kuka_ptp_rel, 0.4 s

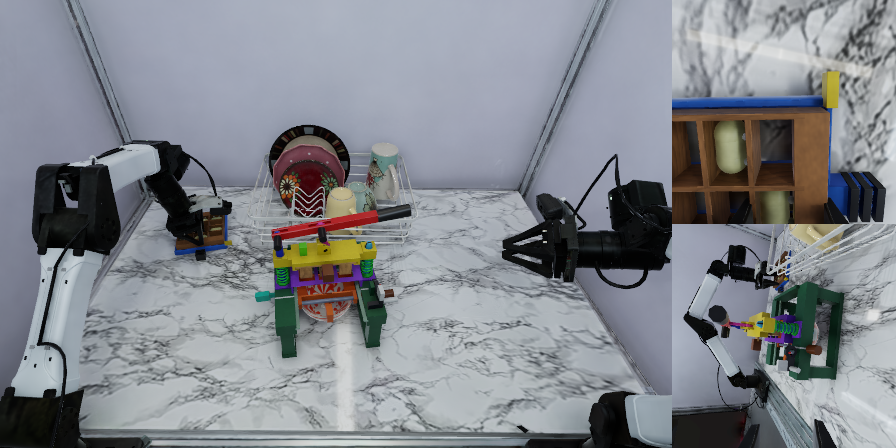R joints -12 68 48 -44 -69 11, 256 -293 229, 34 88 -32, 16 -39 -91, 29. L joints -2 145 127 -69 14 75, 499 342 33, 5 -25 -97, -98 -22 0, 39. Camera -186 11 652, 77 -1 -64, 0 -100 2

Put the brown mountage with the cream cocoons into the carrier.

R: GRIP(30.1)
L: PTP_REL {A1 -0.07, A2 -0.29, A3 0.56, A4 -0.62, A5 -0.22, A6 0.11}
L: GRIP(52.3)
